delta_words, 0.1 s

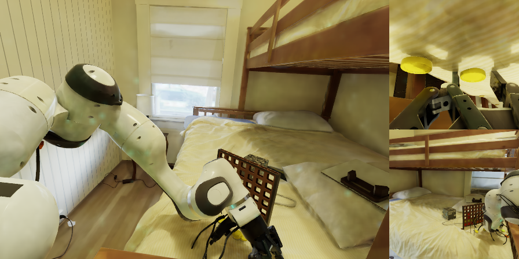R 263 512 372, 55 70 -45, 64 -2 76, 44. Camera 641, 2 30 95, 100 -5 0

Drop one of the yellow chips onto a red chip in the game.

R left 4 up 4 near 1 tipaway 0 open 1
